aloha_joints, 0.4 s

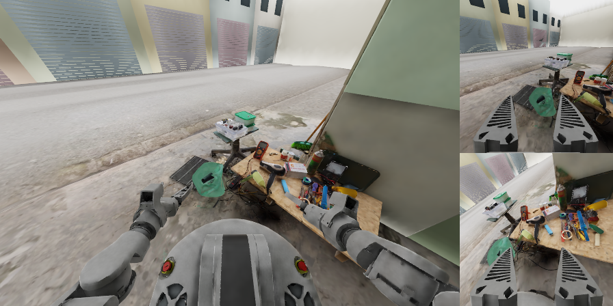R joints -100 13 26 -167 54 -66 -24, 343 -284 299, 77 -3 -64, -34 -87 -37, 119. L joints 108 0 -5 -158 -2 32 -3, 400 253 340, 92 1 -38, 0 -100 -2, 119. Base. Camera 43 24 808, 78 -1 -62, 0 -100 1
[1.891, -0.007, -0.092, -2.760, -0.040, 0.561, -0.050, 0.99, -1.739, 0.231, 0.462, -2.908, 0.951, -1.147, -0.412, 0.99, 0.000, 0.000, 0.000]

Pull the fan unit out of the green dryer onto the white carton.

[1.891, -0.007, -0.092, -2.760, -0.040, 0.561, -0.050, 0.99, -1.739, 0.231, 0.462, -2.908, 0.951, -1.147, -0.412, 0.99, 0.019, 0.005, 0.007]
